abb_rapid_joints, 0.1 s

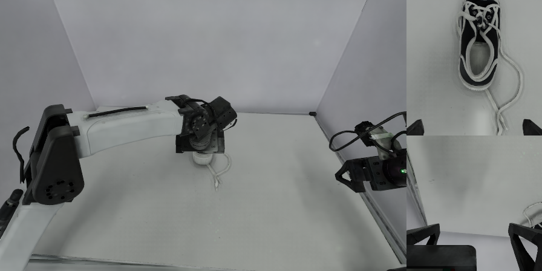R joints 9 48 52 -59 0 -1, 223 -364 212, 56 10 -82, -18 98 -1, 93. L joints -54 132 121 -56 -28 -50, 382 16 140, 58 1 -81, 2 -100 0, 92. Camera -89 3 594, 75 1 -66, 2 -100 1
T_ROB_R: MoveAbsJ [9.1,48.4,52.2,-58.6,-0.4,-1.4], vmax, fine, tool0;
T_ROB_R: g_MoveTo 92.6;
T_ROB_L: MoveAbsJ [-53.8,132.4,121.3,-56.3,-27.9,-50.0], vmax, fine, tool0;
T_ROB_L: g_MoveTo 92.5;

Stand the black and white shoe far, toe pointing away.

Stop;
